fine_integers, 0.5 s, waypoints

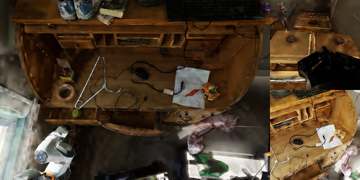R 504 305 102, 54 -10 -84, 16 99 -1, 0. Camera 255 -106 1222, 34 -7 -94, -20 -98 0
50432,30534,10177,2002,25579,-744,4

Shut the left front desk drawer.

59437,30228,9542,1502,24746,-589,46
